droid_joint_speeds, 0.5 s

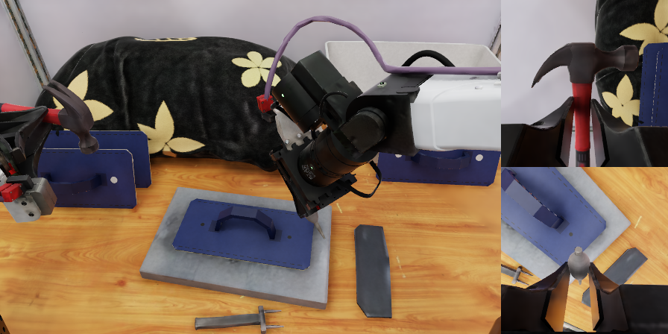R joints 47 80 57 -36 11 8, 236 -89 125, 48 26 -84, 57 -82 8, 23. L joints 30 48 14 36 71 90, 285 298 240, 76 -65 1, 2 1 -100, 22. Camera -155 -23 549, 75 4 -67, 3 -100 -2

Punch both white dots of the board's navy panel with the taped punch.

[-0.35, 0.32, 0.16, -0.46, -0.17, -0.43, 1.00, 0.00, -0.01, 0.00, -0.01, 0.00, 0.01, 1.00]
